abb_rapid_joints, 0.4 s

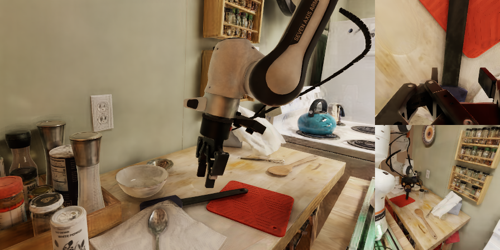R joints 24 9 15 -145 0 164 -22, 381 325 67, 8 13 -99, -86 50 0, 57. Camera 51 752 336, 66 -71 -23, -73 -69 3
MoveAbsJ [24.2,9.4,14.8,-144.7,-0.4,163.7,-21.9], vmax, fine, tool0;
g_MoveTo 57.3;

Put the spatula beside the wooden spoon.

MoveAbsJ [27.0,19.5,11.4,-140.8,-5.5,169.6,-17.9], vmax, fine, tool0;
g_MoveTo 52.6;
